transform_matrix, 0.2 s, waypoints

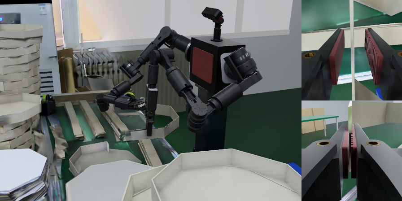R 324 -12 217, -63 77 0, 77 63 -1, 2. L 448 301 232, 7 -1 -100, -19 -98 0, 24. Camera 938 1678 920, -32 -88 -34, -94 34 0
right matrix: 0.009 0.773 -0.635 0.324 0.007 0.635 0.773 -0.012 1.000 -0.012 0.000 0.217; gripper: 0.002
left matrix: 0.979 -0.192 0.070 0.448 -0.192 -0.981 -0.014 0.301 0.072 0.000 -0.997 0.232; gripper: 0.024

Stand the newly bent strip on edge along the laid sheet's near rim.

right matrix: 0.007 0.778 -0.629 0.318 0.003 0.629 0.778 -0.009 1.000 -0.007 0.002 0.217; gripper: 0.000
left matrix: 0.976 -0.192 0.100 0.461 -0.191 -0.981 -0.020 0.300 0.102 0.001 -0.995 0.233; gripper: 0.026
